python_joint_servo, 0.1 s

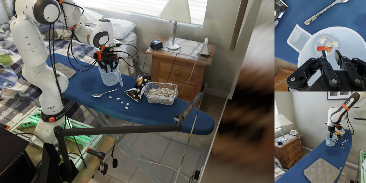R joints -9 -8 -4 -149 -2 142 -28, 421 -97 67, 0 0 -100, -30 95 0, 29. Camera -690 -792 914, 72 32 -61, 41 -91 0
arm.servo_j([-0.158, -0.142, -0.069, -2.603, -0.040, 2.478, -0.485])
arm.gripper.move(0.029)

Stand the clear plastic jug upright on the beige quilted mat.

arm.servo_j([-0.150, -0.299, -0.044, -2.573, -0.072, 2.297, -0.459])
